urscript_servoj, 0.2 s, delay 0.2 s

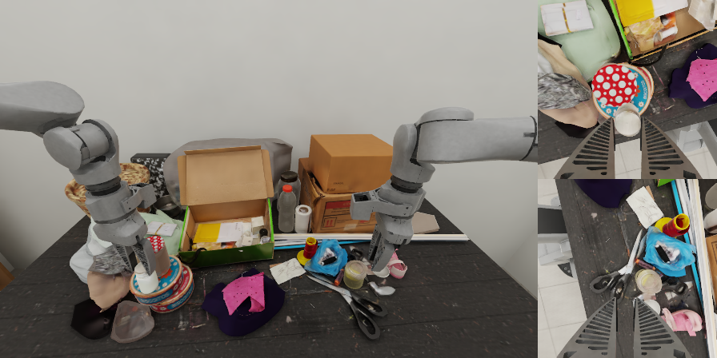R joints 34 -69 -110 -131 25 -70 63, 271 -260 170, 0 0 -100, 98 -18 0, 28. L joints -66 70 148 -108 -141 68 38, 247 346 176, 0 -1 -100, -25 -97 1, 43. Base. Camera -119 26 649, 87 0 -50, 0 -100 1
servoj([0.5873, -1.2004, -1.9235, -2.2925, 0.4298, -1.2218, 1.0939]) # right
rq_move(195) # right
servoj([-1.1498, 1.2210, 2.5779, -1.8787, -2.4550, 1.1876, 0.6650]) # left
rq_move(163) # left
set_base([0.000, 0.000, 0.0000])

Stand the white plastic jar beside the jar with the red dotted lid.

rq_move(194) # right
servoj([-1.1436, 1.2166, 2.5817, -1.8838, -2.4376, 1.1716, 0.6508]) # left
rq_move(177) # left
set_base([0.000, 0.000, 0.0001])
